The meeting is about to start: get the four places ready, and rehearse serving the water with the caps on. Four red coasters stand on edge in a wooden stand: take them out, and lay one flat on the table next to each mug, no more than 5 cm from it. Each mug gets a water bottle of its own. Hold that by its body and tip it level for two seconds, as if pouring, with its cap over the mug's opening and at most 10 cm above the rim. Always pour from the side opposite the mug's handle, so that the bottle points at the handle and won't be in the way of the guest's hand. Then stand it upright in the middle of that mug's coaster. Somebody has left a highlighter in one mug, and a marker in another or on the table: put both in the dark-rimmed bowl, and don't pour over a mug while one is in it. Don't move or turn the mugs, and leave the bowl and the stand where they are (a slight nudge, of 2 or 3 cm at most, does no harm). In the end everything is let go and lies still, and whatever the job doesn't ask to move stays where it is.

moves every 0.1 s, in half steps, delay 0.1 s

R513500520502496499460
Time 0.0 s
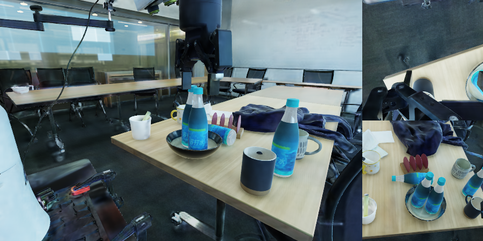C518 R508519345500600499453501588091e404412300

R525500541502494499460
R542502566503490498460
R554502584503488498460
R563502593504486499460
R565504596504486499467
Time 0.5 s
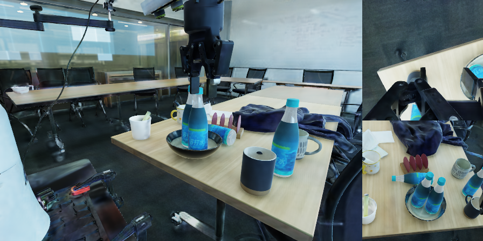C518 R511519352502600500449501586050e409411302

R568504597504486499478
R568504597504486499488
R555504578504488499500
R555504578504488499500
R556504583505486497500
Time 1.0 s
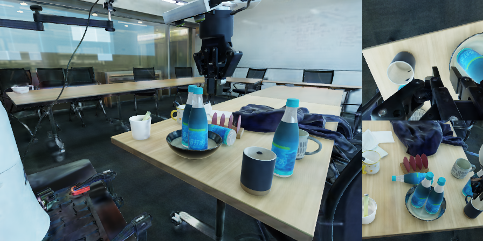C518 R520520368503600503443499582022e422409310

R559504591505486497500
R551504579505488497500
R550506582504488499500
R551508586506486498500
R554508594506484498500
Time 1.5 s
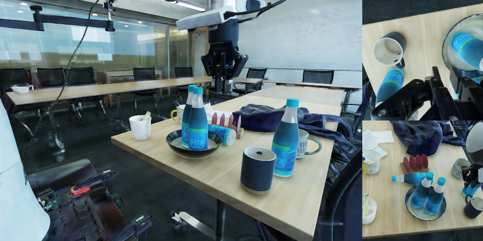C518 R529522382504600505436499577022e432410319

R548508581505488497500
R547512584505488497500
R548514588505486497500
R549514597508484497500
R542512583506486498500
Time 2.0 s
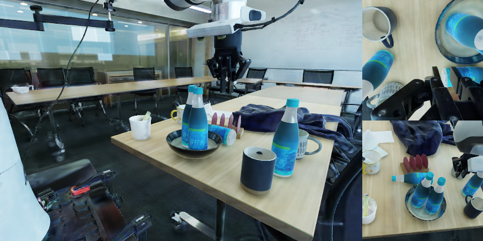C518 R535524396506600508431499572022e440412327

R543514585506486498500
R543516589507486496500
R544518598507484496500
R537516584507486496500
R537520586505486497500
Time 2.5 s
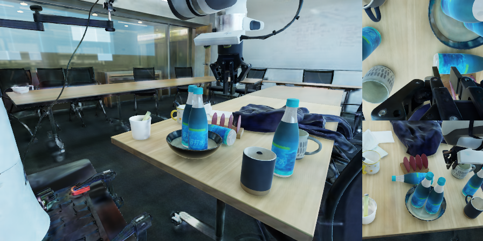C518 R540527409507599511425498567022e447416334

R539522590507486496500
R543524599508484497500
R536520585508486497500
R537524586508486497500
R537528591507484496500
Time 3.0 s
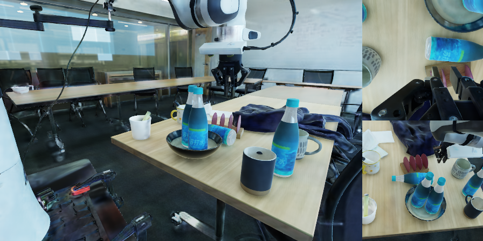C518 R545532424508599514420498560022e455422342

R539530597508484494500
R534526586507486496500
R534532586507486496500
R537538586508484494500
R538542592508482494500
